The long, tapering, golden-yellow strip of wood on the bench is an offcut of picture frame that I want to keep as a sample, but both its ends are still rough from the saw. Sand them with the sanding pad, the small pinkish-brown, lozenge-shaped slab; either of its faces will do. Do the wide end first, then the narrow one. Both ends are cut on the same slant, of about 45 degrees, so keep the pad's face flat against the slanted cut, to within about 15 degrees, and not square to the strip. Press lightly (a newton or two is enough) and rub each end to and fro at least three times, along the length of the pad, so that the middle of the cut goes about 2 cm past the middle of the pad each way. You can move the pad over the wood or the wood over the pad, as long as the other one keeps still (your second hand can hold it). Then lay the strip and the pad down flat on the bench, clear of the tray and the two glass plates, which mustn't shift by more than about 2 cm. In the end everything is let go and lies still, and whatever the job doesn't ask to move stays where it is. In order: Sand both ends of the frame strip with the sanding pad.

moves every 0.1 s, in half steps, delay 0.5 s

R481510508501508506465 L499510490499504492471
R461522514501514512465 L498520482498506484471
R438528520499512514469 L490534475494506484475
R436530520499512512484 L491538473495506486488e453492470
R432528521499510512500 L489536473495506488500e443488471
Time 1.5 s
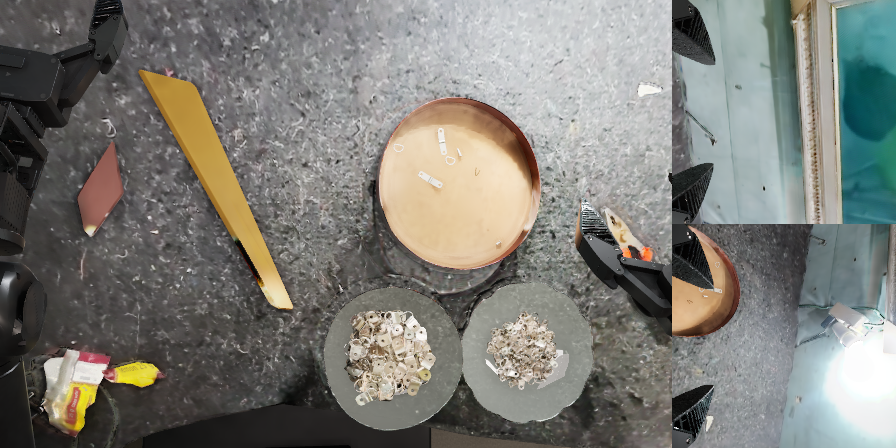C585 R588663266478560577596499528093e576652148 L448660319514525596599500486093e437657173

R431530515497508510500 L489542469489508495500
R433530514497506508500 L495536470489508495500
R431532515497506508500 L491532473491508495500
R458522506 L494520482494504497500e465490489
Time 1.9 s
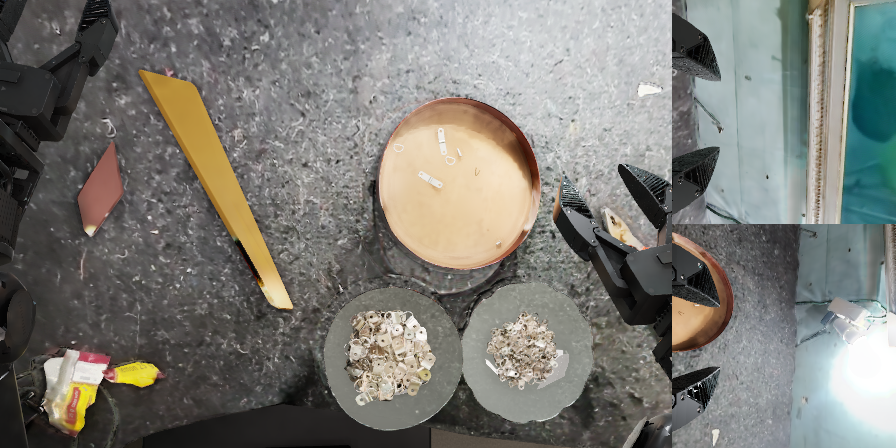C585 R580668270482558579598506517058e569654149 L449664315522524595597487481063e435657169

R456522504496500502500 L492524481492504499500e459486492
R445526509494502503500e499502506 L498528474490510501500
R425530511494500505500 L497536470486510499500
R457518508 L494522482492504501500
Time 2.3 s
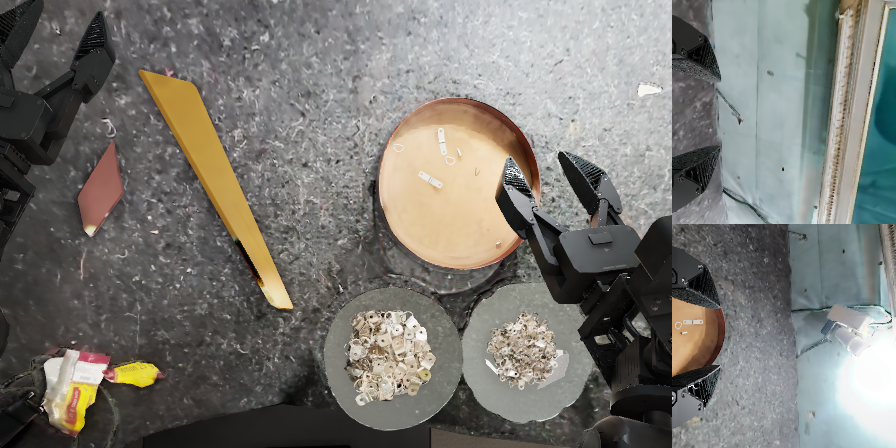C585 R567674274484558580599512511058e566654148 L448671309530529591595481475063e427655165

R452520507496498502500 L494520484490506503500
R443524510494500501500e500506522 L498528476486510501500
R425526511492496503500e499508528 L494526474486510503500
R454516506 L493514485492506503500
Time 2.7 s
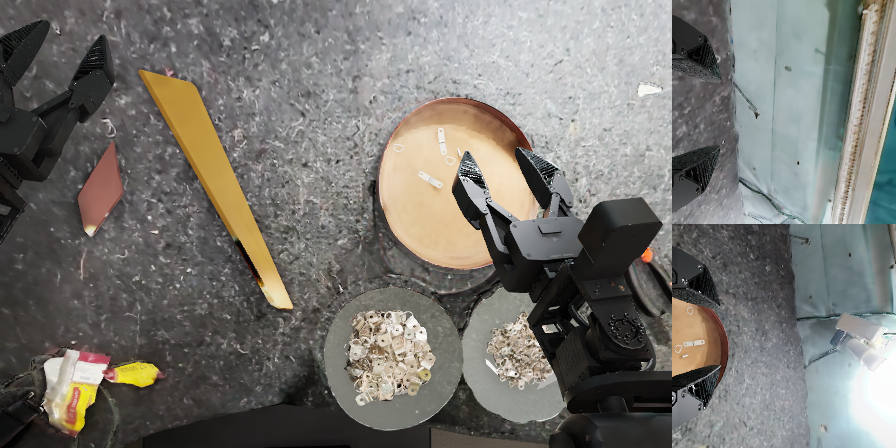C585 R557678275485560578599514509058e565654149 L448676304534535587593478472063e422653164

R454516506494496499500 L494516484490506503500
R442524506492496497500 L496524476484510506500
R422522507492494501500 L496526474485512507500
R454514504494496501500 L497510488492506505500
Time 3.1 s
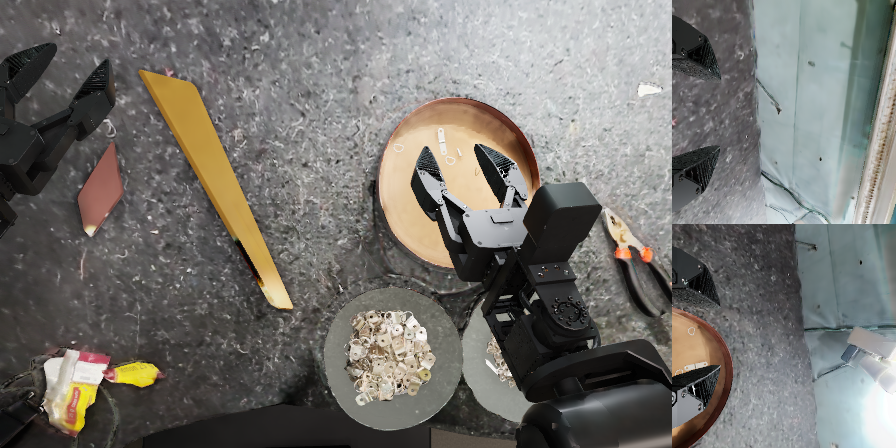C585 R546683277483563576598516509058e564655152 L448682300539543582592477469063e418651164

R454516504494494499500 L500514484488506505500
R444522503490494497500e502506540 L502524476483510508500
R428526501488492497500 L498524476483512510500
R434524504489490495500 L500524474483514512500
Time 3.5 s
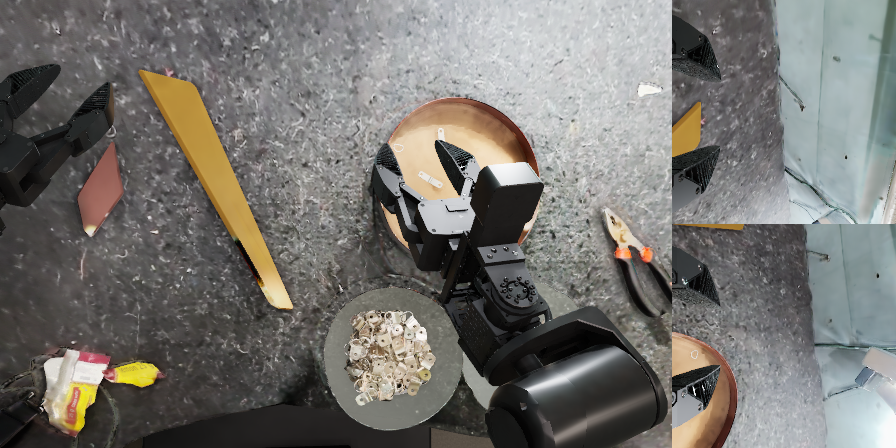C585 R535687278482567572598515510058e562656157 L447687295542552575591476465063e414649165

R428526499487488495500 L497528470481514512500
R434522498487490495500 L500524474481512512500
R435522496485490493500 L498524474481510514500
R435524494483488492500 L499526472479512516500
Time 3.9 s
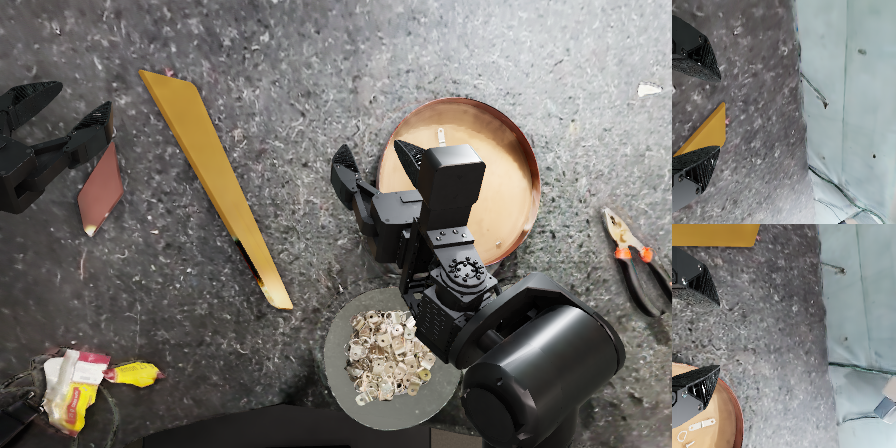C585 R525691278481572567598514512058e562657164 L447691291544561566590477462063e410647168

R443520495485488493500 L498522476481510514500
R445522493483488492500 L498520476481510516500
R438528486481486488500 L495526470478512520500e482476548
R451520491485488491500 L498520478483510516500e484478540
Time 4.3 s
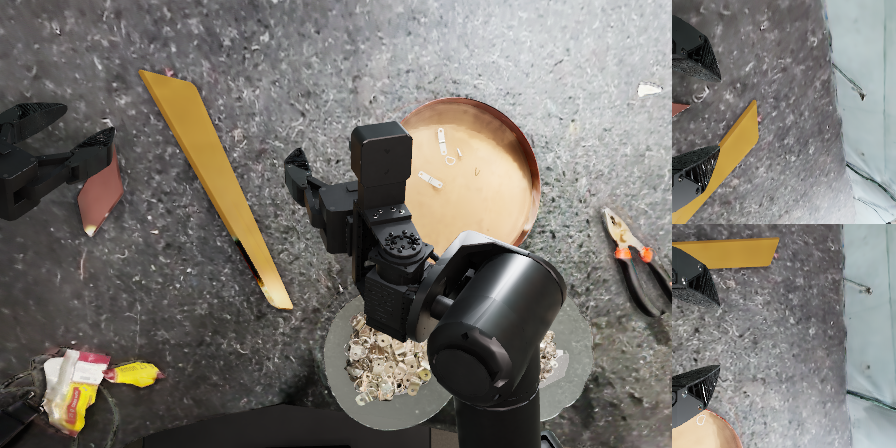C585 R511696277480579558598512518058e560657175 L446697284543574553588479458063e405644174

R452522484483486490500e499476570 L492520477484510520500
R452524480479486486500 L493524469480510522500
R464520485485488487500 L498516478486508517500
R473514487487490489500 L500512484489506515500
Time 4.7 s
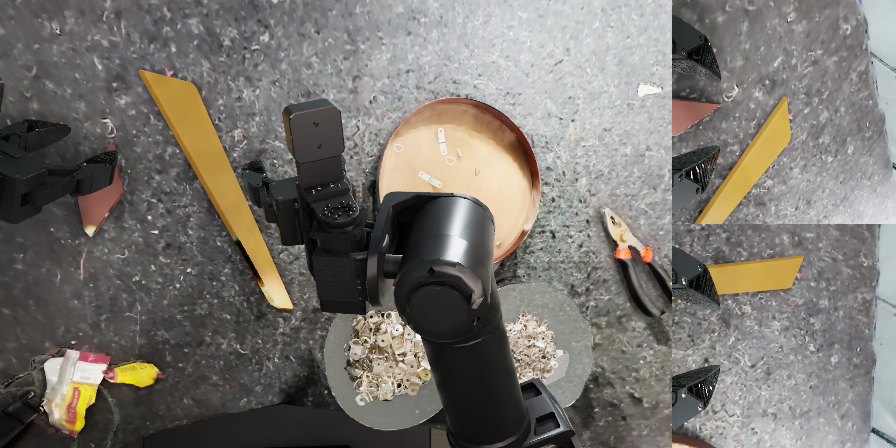C585 R499702275481587545596509525058e559654189 L446703278537585537587482454063e403641182

R474516480485490489500e497470557 L490514483490504517500
R478514484487490489500 L488514483490502517500
R489514489491492489500 L491512485491502515500
R489510491491494493500 L491510491493504511500
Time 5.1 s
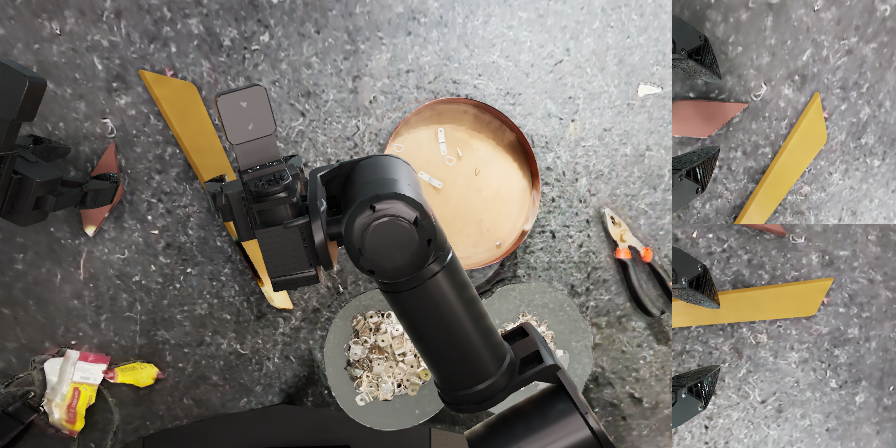C585 R490706271484593532595505532058e558650202 L445707272527593524586488451063e402637191

R491506493493496495500 L493506493495502509500
R493506495495496494500 L493504493497500508500
R493506491493496495500e501478528 L493506493497502508500
R495506492493496495500 L493506493497502508500
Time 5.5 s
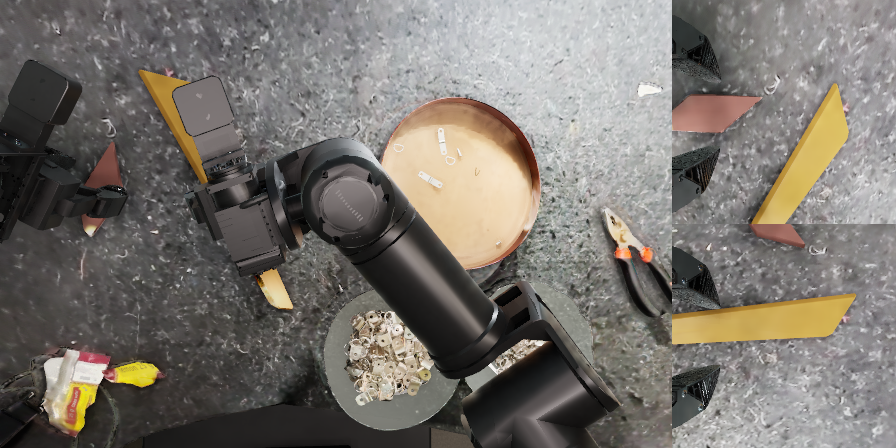C585 R485709267488597522593503537058e556645211 L444709268517597517586494450063e400633198

R500506496495496494500 L495504492497502508500
R495506492495496494500 L495504494497500506500
R493502495 L496504496
Le493484509
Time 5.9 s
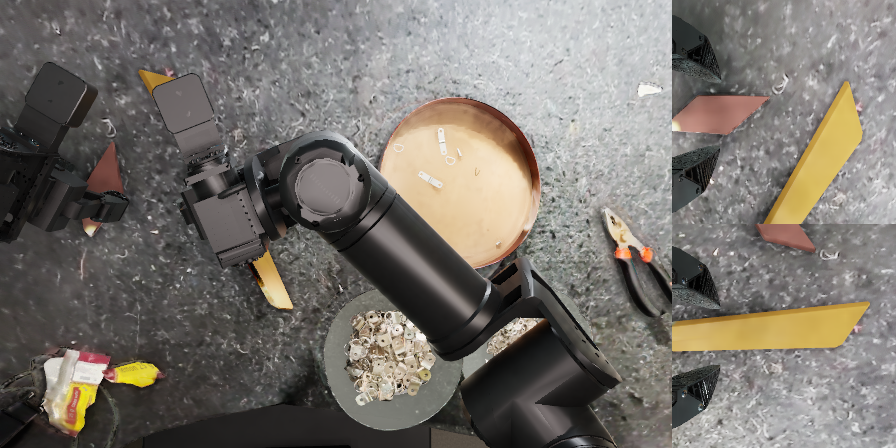C585 R483710265490598516592503540058e555641216 L443710267512598514586497449063e400631201

Re507492509 Le493486509
Re507492509 L492500501
R504502502
hold
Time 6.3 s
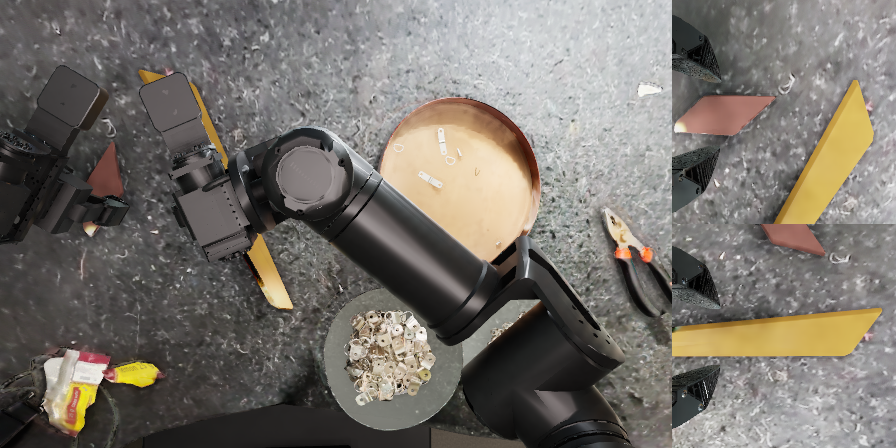C585 R483711264494599513591500542058e554638220 L443711266508599512586499448063e400629203

hold
hold
hold
hold
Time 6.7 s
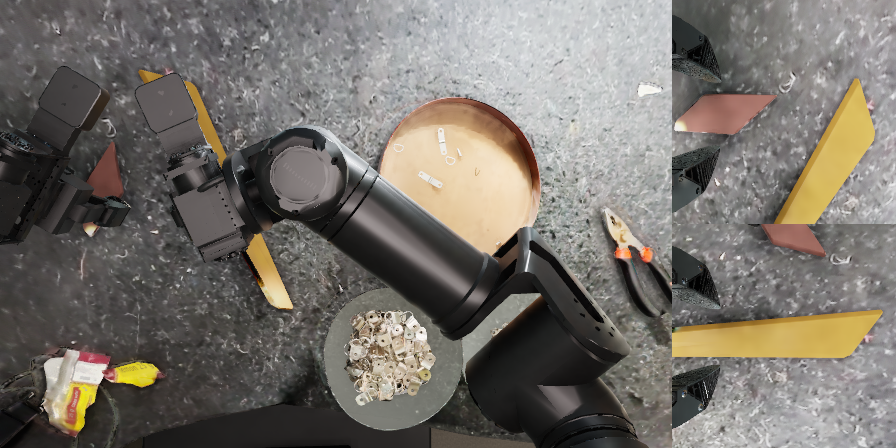C585 R483711264494599513591500542058e555637221 L443711266508599512586499448063e399628204

hold
R500504500498500500500 L502504500
R502508500496500498500 L502508500
R504512500 L504510502
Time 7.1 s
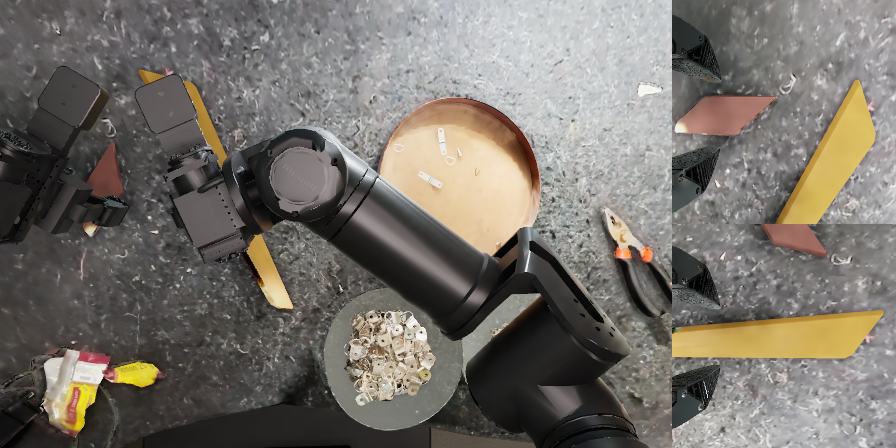C585 R482711264494599513591500542058e555637221 L443711266508599512586499448063e399628204

R500510498498502498500e508480521 L504512500e491480515
R502512498e510476525 L506512501e488474517
R511512505500498496500 L496512498
R506512501496498496500 L500510498498502502500
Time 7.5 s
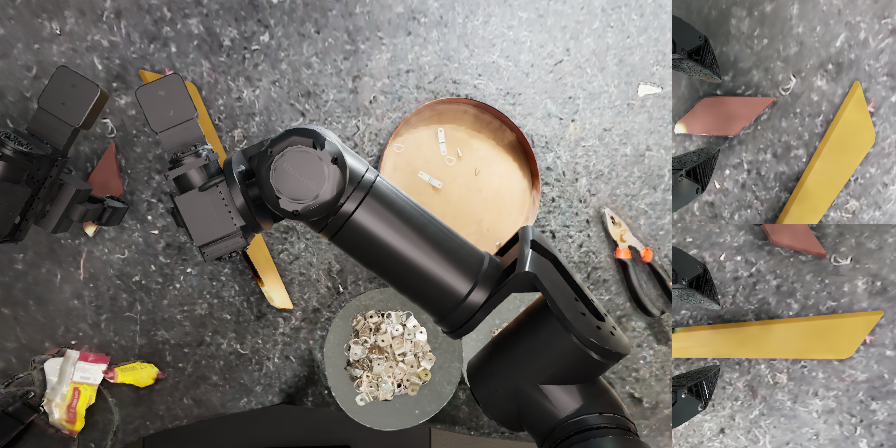C585 R483712264494599512591500542058e555636222 L442712266508599512586500448063e399627204

R504512500 L502510500
R500510500 L506510501e495482515
R502512500e502482516 L506510499e491478513
R500512500e504480518 L494512499
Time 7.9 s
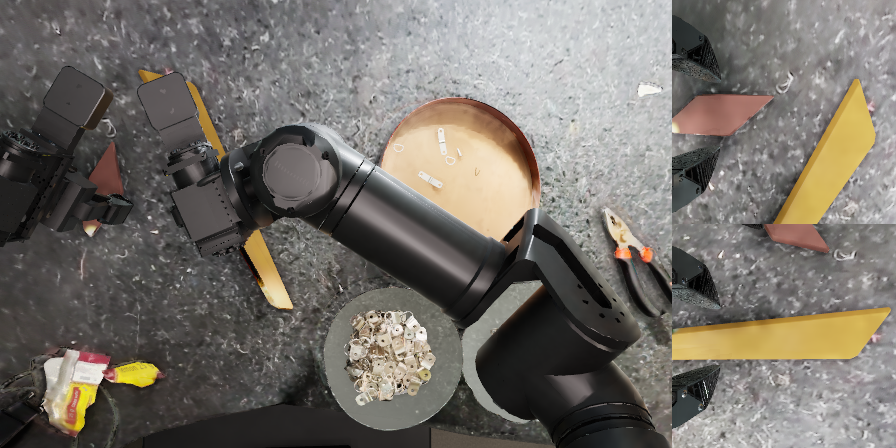C585 R483714263495599510591501541058e556633225 L443714266508599512586500448063e398625205

R509512505 L498512498
R504512502 L502510498
R502512500 L504510498e497488506
R502512500 L504510498e497486508
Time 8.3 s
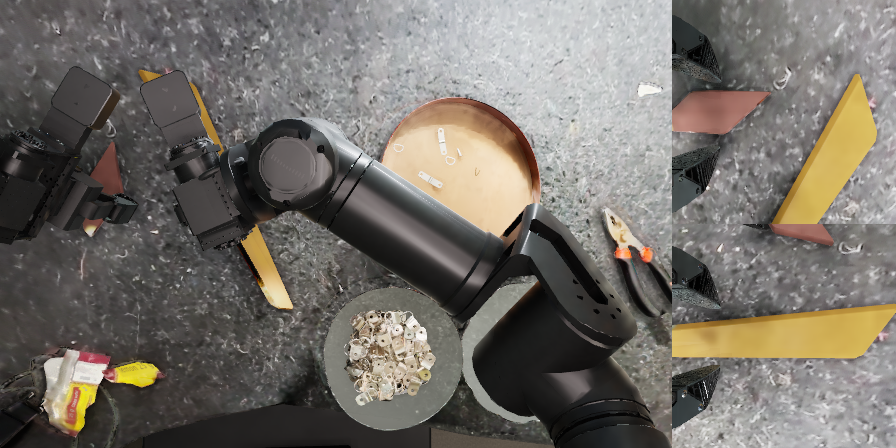C585 R482716263495600508591502541058e555632226 L444716267508599512585500448063e398623207

R500510498e497490508 L496508498
R500508498e497488510 L498506500
R506506503 L500506500
R504506502 L502506500
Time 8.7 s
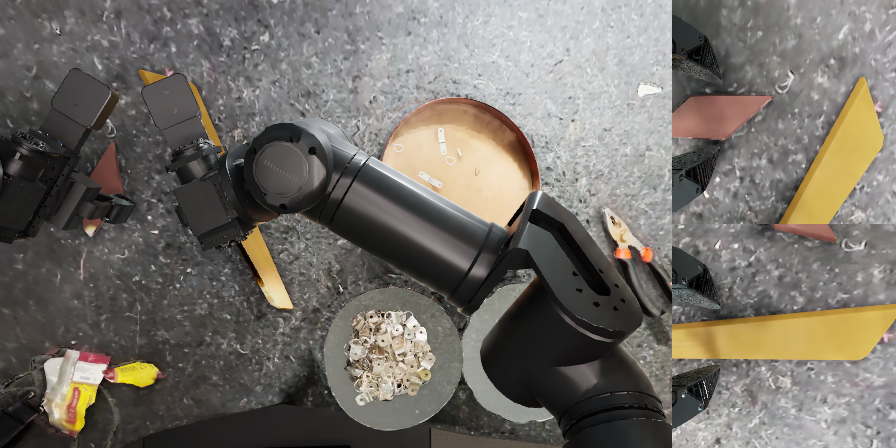C585 R483718263496600509591500541058e555630228 L444718267508599512586500448063e397622207

R502506502 L502506498
R500500500 L500500500
R500500500 L500500500
hold
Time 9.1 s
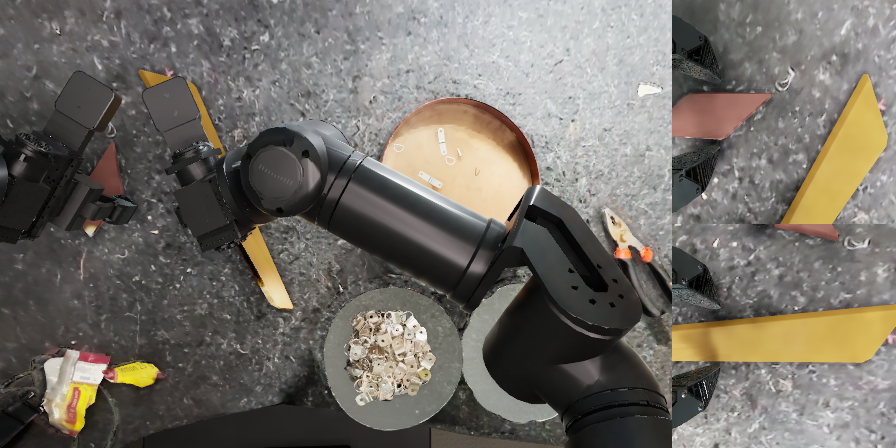C585 R483720263495600508591501542058e555629229 L443719267507599512585500448063e397621208

hold
hold
hold
R502502500 L504502498
